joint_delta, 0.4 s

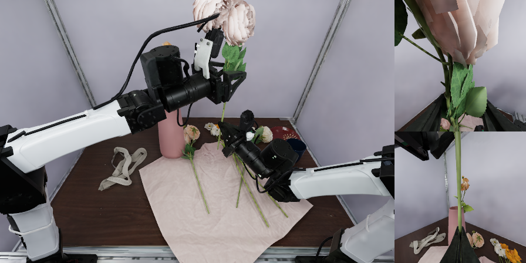R joints 51 88 38 69 9 -2, 300 -76 313, 72 62 31, 66 -75 0, 2. L joints -60 105 110 2 -2 1, 291 -88 485, 54 -84 12, -84 -54 -2, 58. Camera -157 0 667, 77 0 -64, 0 -100 1

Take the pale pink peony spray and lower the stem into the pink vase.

R500501501497500501498 L508502506491499512442
